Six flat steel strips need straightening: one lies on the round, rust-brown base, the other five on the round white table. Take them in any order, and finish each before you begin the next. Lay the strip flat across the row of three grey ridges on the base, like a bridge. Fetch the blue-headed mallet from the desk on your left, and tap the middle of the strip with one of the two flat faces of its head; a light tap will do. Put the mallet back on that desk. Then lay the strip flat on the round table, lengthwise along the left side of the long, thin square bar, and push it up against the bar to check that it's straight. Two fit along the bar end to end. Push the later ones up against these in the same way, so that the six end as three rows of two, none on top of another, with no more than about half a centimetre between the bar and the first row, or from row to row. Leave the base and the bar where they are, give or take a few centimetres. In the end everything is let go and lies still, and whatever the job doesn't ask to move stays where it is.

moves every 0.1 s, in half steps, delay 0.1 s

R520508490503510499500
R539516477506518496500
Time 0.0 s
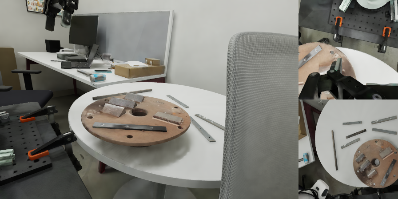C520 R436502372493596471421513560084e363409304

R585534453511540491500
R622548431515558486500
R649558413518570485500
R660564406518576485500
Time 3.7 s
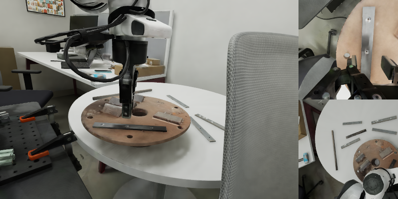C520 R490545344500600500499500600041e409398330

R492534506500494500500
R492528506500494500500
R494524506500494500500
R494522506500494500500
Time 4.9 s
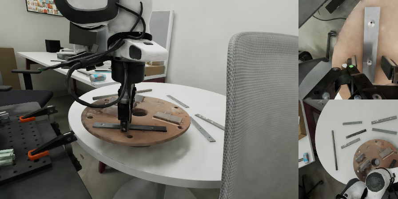C520 R489555344500600499500501600041e419400334

R499502504500494500500
R499502504500494500500
R499502504500494500500
R497502503500494500500
R497502501500496500460
R496502499500498500460
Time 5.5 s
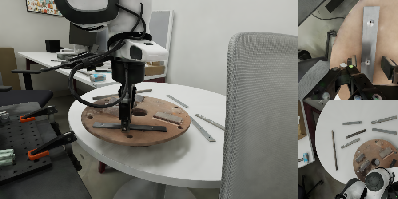C520 R489555345500600499497501600040e419400334

R497502497500500500461
R492502497502500501471
R491498497501500503479e491498497
R491498497499500502479
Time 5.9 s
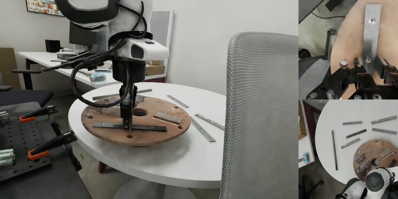C520 R490555345501600500497500600022e419400334

R491498497499500502479
R489498496
R489498496
R491498497
R491498497
R491498497
R491498497
R491498497
R491498497
R491498497
R491498497
R492498497
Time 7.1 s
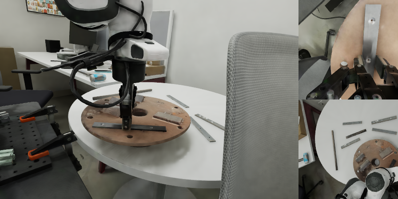C520 R489555345500600500496500600022e418400334

R494498498
hold
hold
R504498499
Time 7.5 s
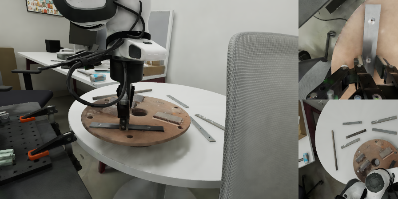C520 R488555345499600500496500600022e418400333

R506498500
R506498500
R506498500
R506498500
R506498500
R506476500
R506454500
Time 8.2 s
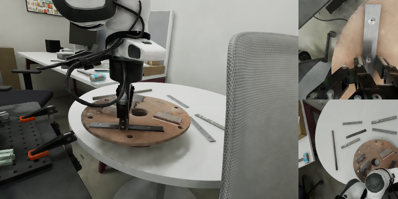C520 R488554344499600500497500600022e417399333

R506418508501492498490
R505388516501486498490
R500390538501468496490
R496402556503452497490
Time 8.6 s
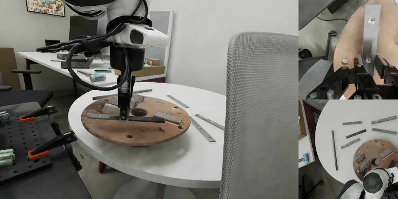C520 R488546345499600499493501600022e409398331

R489430577503434499490
R487454589502424501490
R488468593502418501490
R490472594502416501490
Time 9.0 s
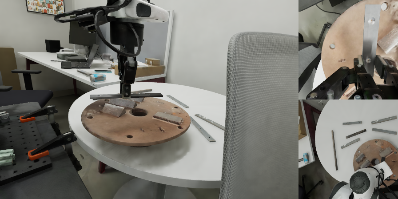C520 R486536354500600499465501594022e398397328

R492472594502416501490
R494470595502416501490
R493468597501416503490
R492468599501416503490
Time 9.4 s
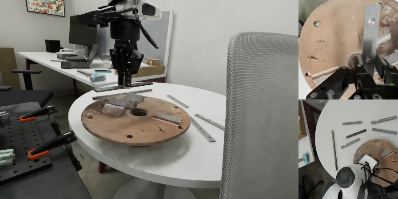C520 R484533365501600499432502573022e397397328

R494488589503426503490
R496508581503436503490
R499536561503454503490
R503556547503468503490
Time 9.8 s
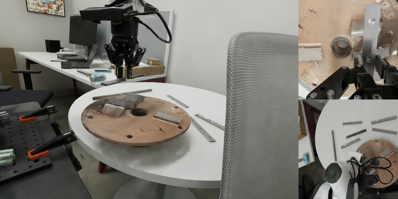C520 R482531375501600498411502546022e398397328

R509562537504480501490
R511562531506486502490
R510552528506490502490
R508540528506492502490
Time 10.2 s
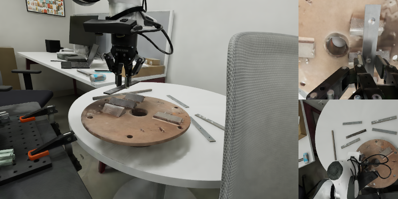C520 R482539377500600498408501538022e404397332

R508528526504494501490
R508520526504494499490
R510512528506494500490
R510508528506494500490
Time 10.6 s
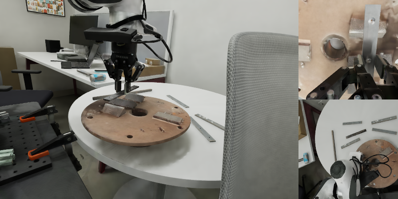C520 R481543377500600497407501538022e408398335

R510506527506494500490
R510504527504494499490
R510504527504494499490
R510504527504494499490
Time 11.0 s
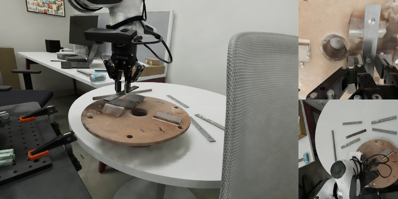C520 R481543377500600498407500537022e408398335

R509504524504496499490
R508504515
R506504508
hold
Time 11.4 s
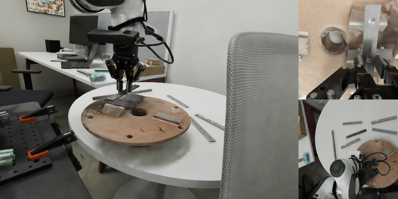C520 R482543380500600500406500535022e409398337

hold
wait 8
R499508502
R503520505
R504526506
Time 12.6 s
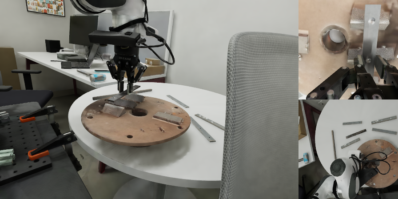C520 R483544381500600500406500535022e411398337

R504532508
R502532507
R502526507
R502520507499498502527
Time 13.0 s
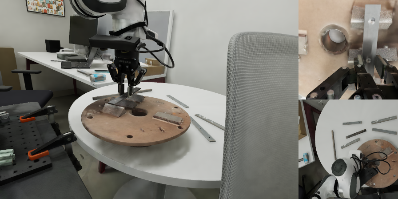C520 R483547381500600500407500536022e413399339

R504512506499498502527
R504508506500498500526
R503508503500498500518
R501510503499498502509
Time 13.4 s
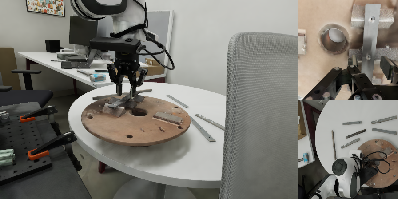C520 R484547382500600500407500536044e414399340

R499510502
R501508503
R501506503
hold
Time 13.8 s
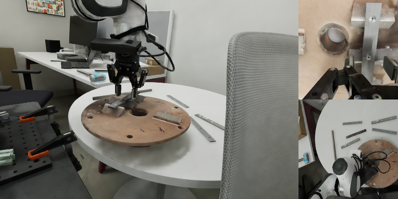C520 R484548382500600500406500535048e415400341

hold
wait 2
R498474499
R498448499
R488416517501496498500
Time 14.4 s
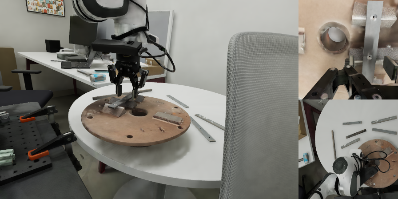C520 R484548382500600500406500535048e414400341

R476390534501492498500
R451408578504482495500
R429436613506476494500
R410474643506470494500
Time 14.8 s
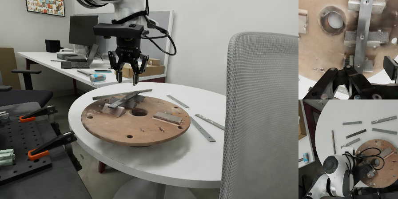C520 R482537391502600503404501528048e408398337

R401502659506470496500
R406516667508470494500
R415524672509470492500
R423528675509470492500
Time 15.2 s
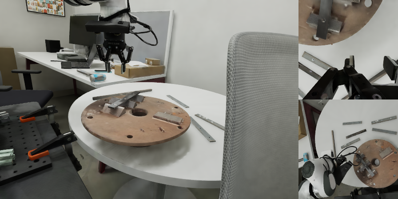C520 R469535412504600507401503511048e405398339

R427532676509468492500
R430532679509468492500
R432532680509468492500
R431532682509468492500
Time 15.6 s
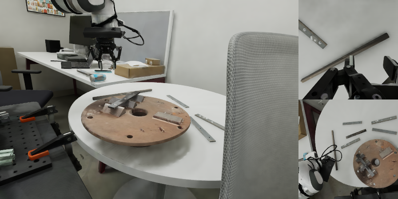C520 R453538442506599515401507490048e409401352

R430532685509468492500
R431534688509468492500
R431534690509468491500
R432534690509466491500
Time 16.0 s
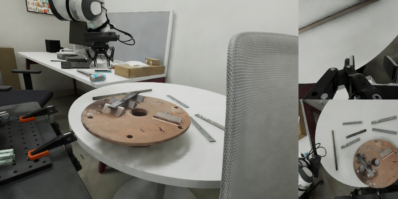C520 R441541469505598522405512471048e413408367

R432534692511466491500
R433534695511466491500
R433534695511466491500
R433534695509466491500
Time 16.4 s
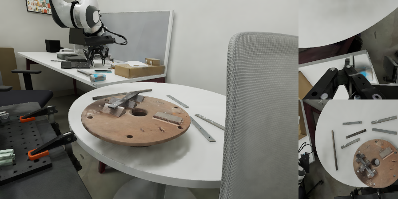C520 R427544496504596529413517455048e415418382

R433536695508464488500
R442534681506466487500
R451532667506468489500
R468526633505476491500
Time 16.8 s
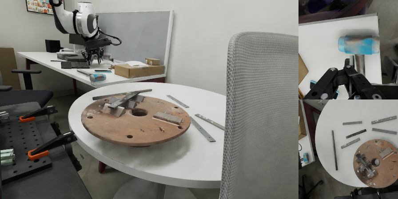C520 R414548521501594535423523441048e414433396

R484520604503482491500
R503514566503488492500
R510508539501494492500
R514504521498496493500
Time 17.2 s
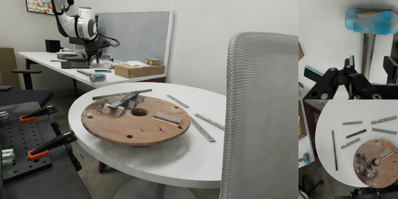C520 R409550535500593538428526435048e412445403

R513500511498498493500
R511498506497498495500
R508500503497498495500
R506502502
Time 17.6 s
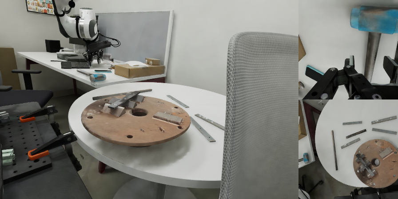C520 R410551537500593538429527435048e412448404

R504502501
hold
hold
hold
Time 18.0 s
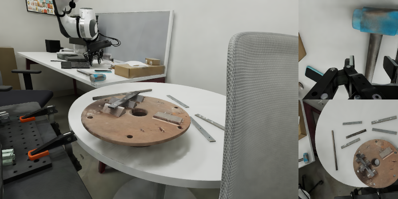C520 R411551537501593537431528433048e412449404

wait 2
R489518507
R478538516
R472564522
R470576526
R474574527
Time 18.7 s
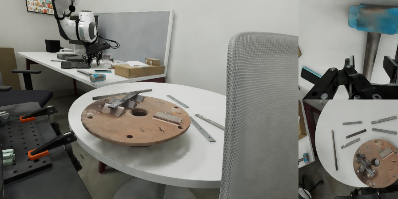C520 R408556538501593536431526433048e411452406

R485564525
R494550523
R502538520
R504524518
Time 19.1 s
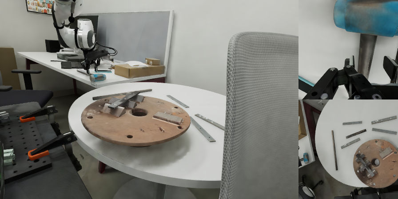C520 R405566540500594535431525433048e410461409

R504518514
R504516514
R503516511
R503512511
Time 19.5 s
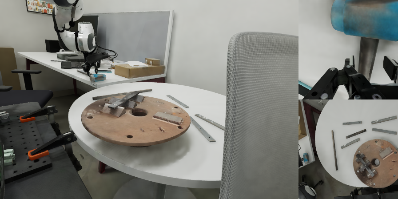C520 R405569540500594535430525433048e409464409

R501514509
R501514509
R501512509
R503512509
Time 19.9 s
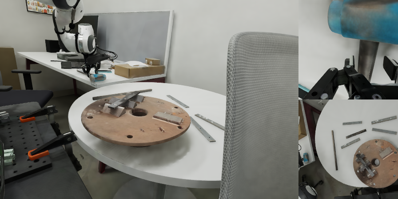C520 R405572540500594535430525433048e409466410

R503506509
R503504509505500497500
R501500509505500497500
R501498509505500497500
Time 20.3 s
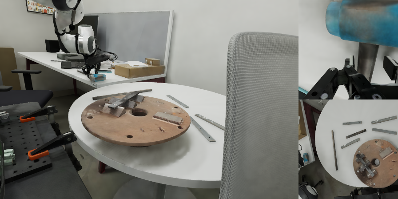C520 R405573540500594535430525433048e409467410

R501498509505500497460
R501498509505500497460
R500500506505500497460
R501502504503500499465
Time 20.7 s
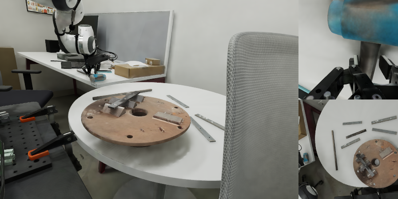C520 R405572541501593536431526433031e409468410

R497504501500502500474
R497504501500502500474
R497504501500502500474
R498504499
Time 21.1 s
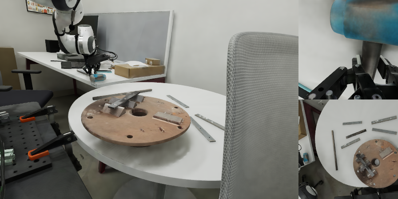C520 R405572542501593537431527433027e408468410

R498504499
R498504499
R498504499
R498504499
R498504499
R498504499
R498504499
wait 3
R498504499
R498502499
R498502499
R498502499
R498504499
R498504499
R499480496
R503454492
R513404481
R521354469497500503490
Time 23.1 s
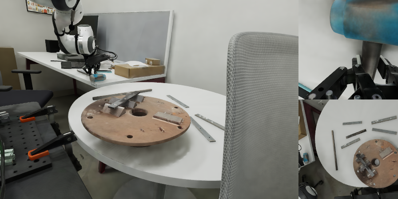C520 R405572542502593537430527434027e408466410

R537318441493502508490
R552294414489504515490
R569308369478508522490
R577334332472506528490
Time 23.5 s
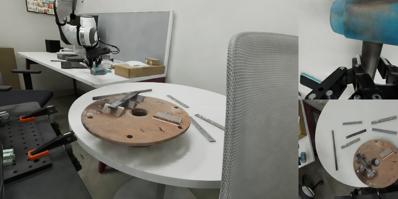C520 R410558539498593536425522438027e413455406

R581366301467506535490
R581388282464508539490
R577402275465508541490
R573406274467508544490
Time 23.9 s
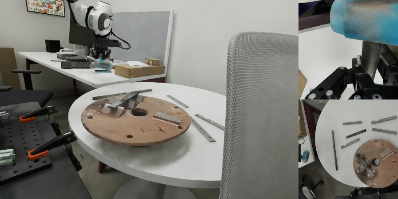C520 R424545518482596522416497445027e426437394

R568408278470508545490
R564408281472508546490
R563412285476508547490
R560416288477510549490
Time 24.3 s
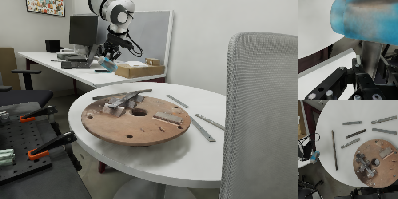C520 R439539489460591509415467458027e437427379

R559418292481510551490
R557420296482512553490
R556422299484512554490
R557426302486512554490
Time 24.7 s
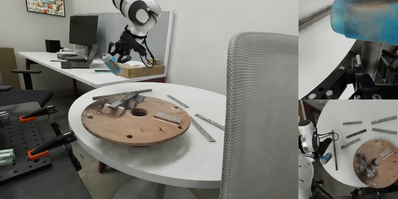C520 R453535461438578504424441473027e445424366

R556430306490512556490
R556432312493514559490
R556436318496516562490
R560438326498516563490
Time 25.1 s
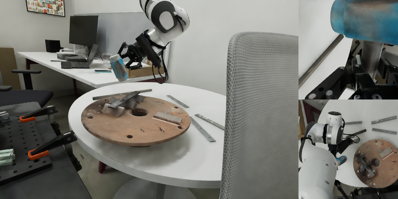C520 R466533431421561505439421489027e453425355

R559438347501516559490
R557436367503514556490
R540434406506510544490
R526432435509504537490
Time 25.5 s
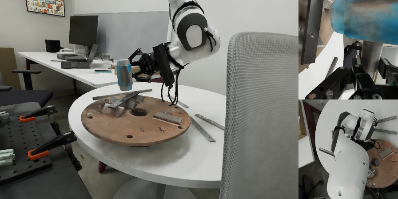C520 R477533406409539512460408500027e462433345

R508430469511500525490
R497426491511496516490
R491426501511494512490
R487424500509494509490
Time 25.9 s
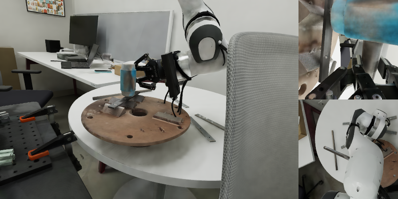C520 R480534400406531516469405501027e466439342

R487424500509494509490
R486426497509496509490
R487434496508496509490
R488448492504496506490
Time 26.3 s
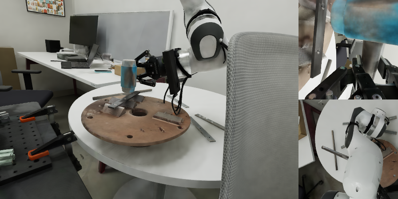C520 R480530402405528515471404499027e466438342

R491466489
R492484491
R494498494
R493506496
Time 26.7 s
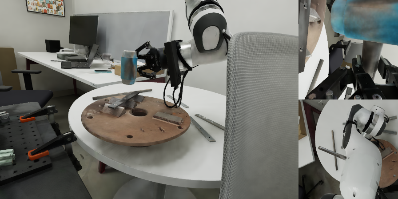C520 R480524401405527514472404497027e465436341

R492508497
R496508501
R499506504
R503504505
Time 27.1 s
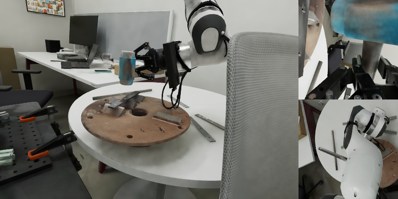C520 R479524400404525514474404497027e465436341

R505504504
R505504504
R503504503
hold
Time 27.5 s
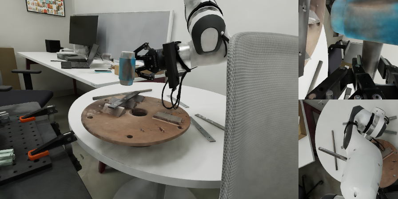C520 R479525400404526514473404497027e465436341

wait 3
R502522501
R504544501
R502572501
R501596498
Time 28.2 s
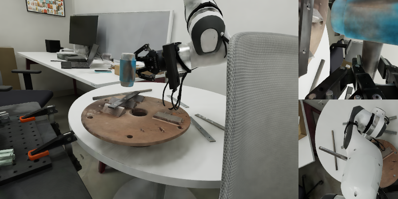C520 R479527401405527515472404497027e466437341

R500612494
R501596492
R504518493
R509446491499494497490
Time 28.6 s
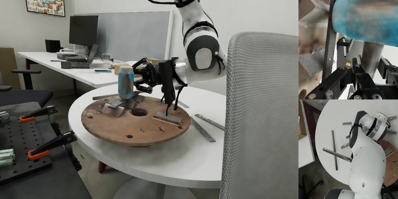C520 R478537401405525517474403496027e468442341

R513424492497496495490
R509408491497496497490
R503426492
R498452493
